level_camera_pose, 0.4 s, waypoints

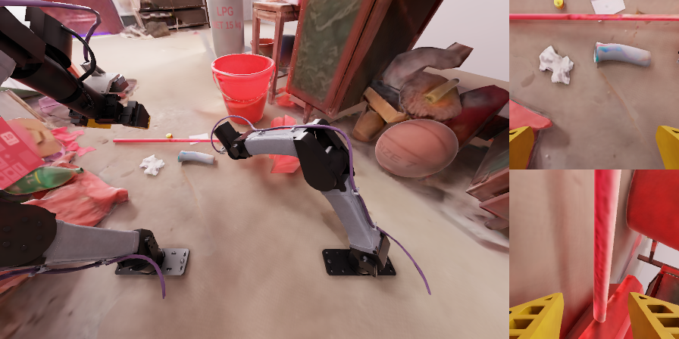R -26 473 535, 19 53 83, -5 -84 54, 47. L -345 249 355, 0 89 46, 100 0 0, 93. Camera 549, 1 78 63, 100 -1 0
R493618384519553583495416554047 L414562339500589546600500500093

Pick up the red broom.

R497623400518547587496412548046
